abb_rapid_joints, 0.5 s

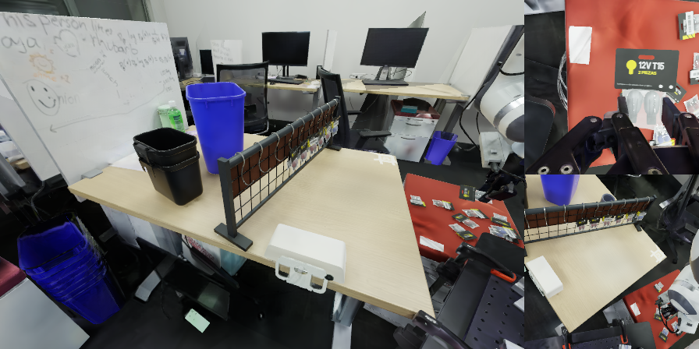R joints 1 22 -44 -152 101 167 20, 217 -340 50, 17 -19 -97, 34 -91 24, 37. Camera 229 513 460, 67 -51 -54, -61 -79 -1
MoveAbsJ [1.1,22.2,-44.1,-151.8,100.7,166.7,19.9], vmax, fine, tool0;
g_MoveTo 36.6;

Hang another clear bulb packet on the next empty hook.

MoveAbsJ [4.8,20.5,-40.9,-150.1,103.8,166.7,23.3], vmax, fine, tool0;
g_MoveTo 26.2;
